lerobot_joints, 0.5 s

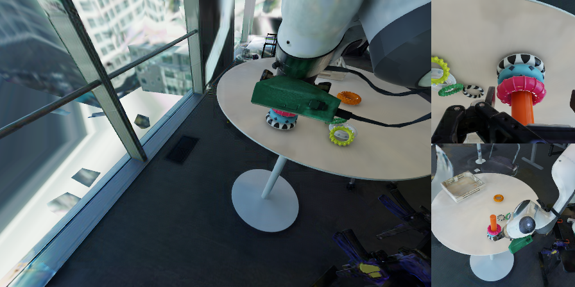R joints -6 18 25 -122 -55 132 117, 585 87 129, 26 -44 -86, 86 51 0, 88. Camera 356 454 378, 59 -37 -72, -52 -85 1
{"j1.pos": -6.3, "j2.pos": 18.0, "j3.pos": 24.7, "j4.pos": -122.3, "j5.pos": -55.4, "j6.pos": 132.1, "j7.pos": 117.0, "grip.pos": 100}

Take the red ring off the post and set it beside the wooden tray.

{"j1.pos": -6.5, "j2.pos": 24.8, "j3.pos": 20.5, "j4.pos": -118.1, "j5.pos": -59.4, "j6.pos": 133.9, "j7.pos": 118.9, "grip.pos": 100}
